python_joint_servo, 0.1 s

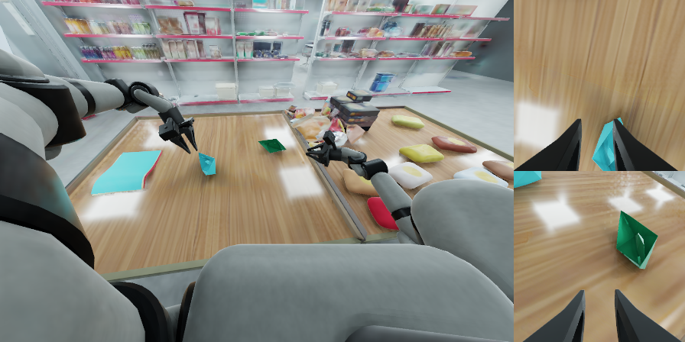R joints -1 42 4 -108 16 6 -57, 589 -193 152, 52 78 -34, 85 -47 24, 23. L joints -79 43 -80 -40 36 -90 -98, 469 276 255, -19 -32 -93, -31 92 -25, 23. Torso joints 497. Base. Camera 66 59 563, 70 -2 -72, -1 -100 2
right.servo_j([-0.016, 0.725, 0.072, -1.881, 0.280, 0.097, -0.992])
right.gripper.move(0.023)
left.servo_j([-1.376, 0.754, -1.388, -0.703, 0.620, -1.562, -1.711])
left.gripper.move(0.023)
torso.move(0.497)
base.move(0.000, 0.000, 0.000)

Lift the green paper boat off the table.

right.gripper.move(0.024)
base.move(0.010, -0.002, -0.005)
